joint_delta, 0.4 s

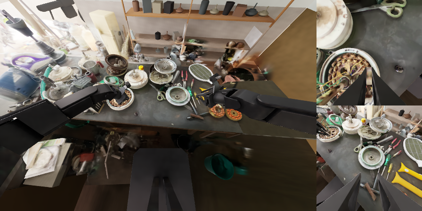R joints -48 64 82 -120 -65 -23 23, 507 -201 214, 62 44 -65, 58 -81 0, 40. L joints 37 -47 -59 83 45 -19 -42, 574 243 89, 37 -32 -87, -78 -61 -11, 10. Torso joints 20. Base. Camera 216 25 600, 50 0 -86, 0 -100 0

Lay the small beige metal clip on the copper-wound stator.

R500500500500500500500501 L478498520511509575486494
